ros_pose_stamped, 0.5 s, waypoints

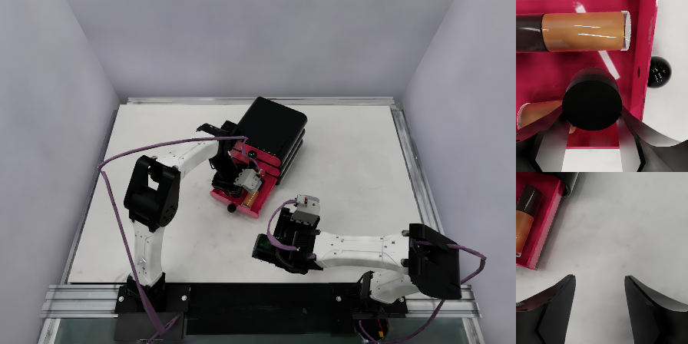R 194 -90 118, 88 -13 -46, -21 -97 -12, 46. L 337 94 57, -20 -36 -91, -88 48 1, 45. Camera -147 7 965, 51 0 -86, 0 -100 0
right_pose: {position: {x: 0.1937, y: -0.0904, z: 0.1176}, orientation: {x: 0.847, y: -0.120, z: 0.518, w: 0.004}}
right_gripper: {position: 0.0461}
left_pose: {position: {x: 0.3370, y: 0.0942, z: 0.0572}, orientation: {x: 0.500, y: -0.840, z: 0.104, w: 0.182}}
left_gripper: {position: 0.0453}

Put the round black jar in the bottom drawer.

right_pose: {position: {x: 0.1937, y: -0.0903, z: 0.1173}, orientation: {x: 0.847, y: -0.120, z: 0.517, w: 0.004}}
right_gripper: {position: 0.0458}
left_pose: {position: {x: 0.3329, y: 0.0899, z: 0.0271}, orientation: {x: 0.500, y: -0.840, z: 0.095, w: 0.188}}
left_gripper: {position: 0.0000}
